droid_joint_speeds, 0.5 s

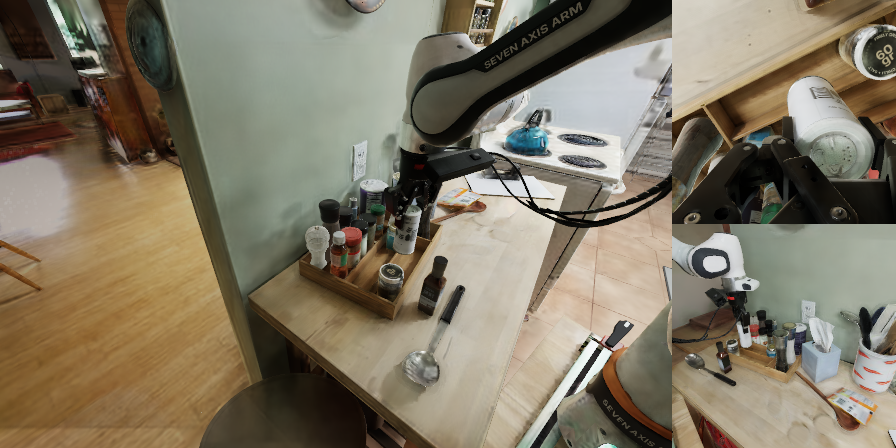R joints -3 -17 8 -143 4 129 8, 440 41 181, 1 0 -100, 11 99 0, 51. Camera 105 481 533, 67 -48 -57, -58 -81 0

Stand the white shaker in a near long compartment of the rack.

[0.00, 0.04, 0.00, -0.10, 0.00, 0.13, 0.00, 0.88]
